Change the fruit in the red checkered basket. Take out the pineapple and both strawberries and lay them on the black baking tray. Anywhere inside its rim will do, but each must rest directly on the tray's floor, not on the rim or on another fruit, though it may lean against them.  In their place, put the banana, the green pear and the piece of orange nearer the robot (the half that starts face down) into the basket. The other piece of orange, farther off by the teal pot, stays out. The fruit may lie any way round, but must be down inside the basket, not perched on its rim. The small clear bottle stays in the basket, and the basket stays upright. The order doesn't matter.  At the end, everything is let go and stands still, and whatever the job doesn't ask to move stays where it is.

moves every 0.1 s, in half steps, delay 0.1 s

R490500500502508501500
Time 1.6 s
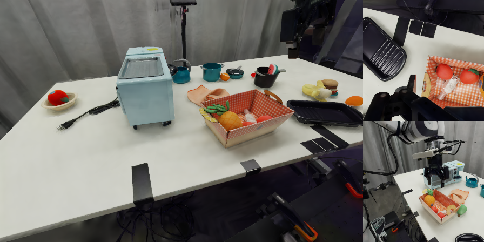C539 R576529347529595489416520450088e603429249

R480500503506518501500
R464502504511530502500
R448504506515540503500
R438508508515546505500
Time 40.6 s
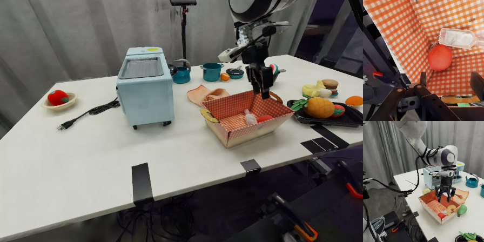C539 R567567363531591474503526596062e589438290

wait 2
R506512499
R510526498
R517548492
R522566489
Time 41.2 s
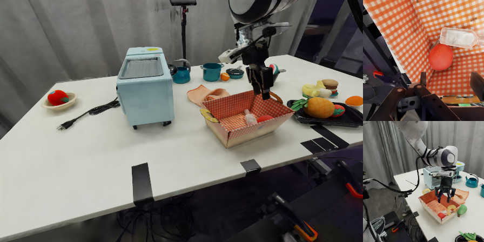C539 R568568362532591473503527596062e588439290

R525580484
R526586480
R526584478
R526578478
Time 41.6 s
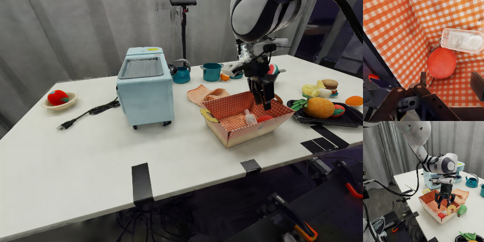C539 R571578360532590472503529596062e588441294

R522566480507502503500
R519556483507502503500
R513544487505502503500
R511538487
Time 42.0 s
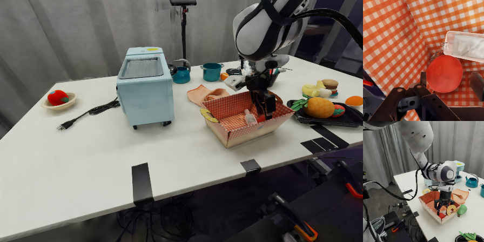C539 R575587358533590472503528596062e587443298

R506526492505502503500
R505518495505502503500
R503510497505500503500
R501506498505500503500
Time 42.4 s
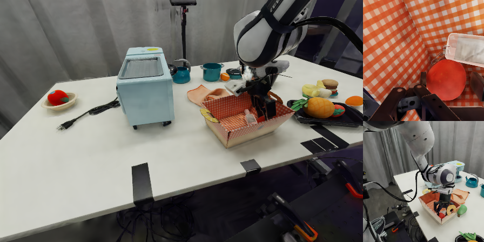C539 R576591357533590472503529596062e586444299

R501506498505500503460
R501506498505502503460
R503506495505502503460
R503502497505500503460
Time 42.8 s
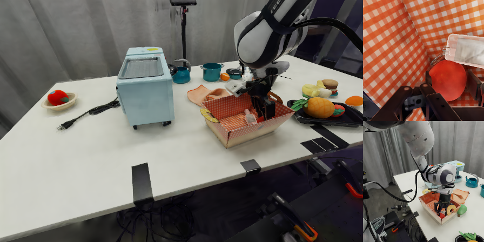C539 R576591357532591473503528596046e586444299

R502500500502500501460
R502500500502500501460
R502500500502500501460
hold
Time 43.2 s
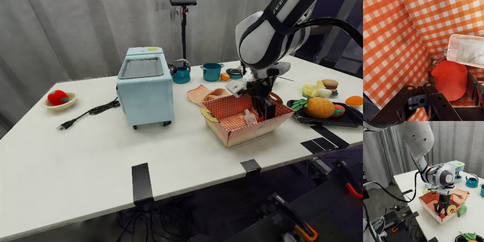C539 R576592357531591474503527596043e587444299

hold
hold
hold
R496486501
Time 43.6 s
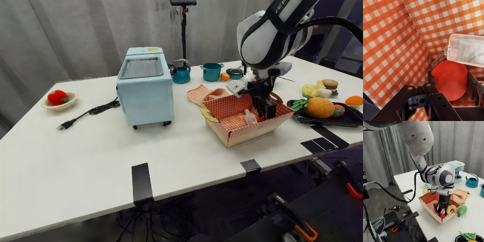C539 R576592357531592475503526597043e587443298

R491474504
R484452512
R477432516
R473414517
R469404517
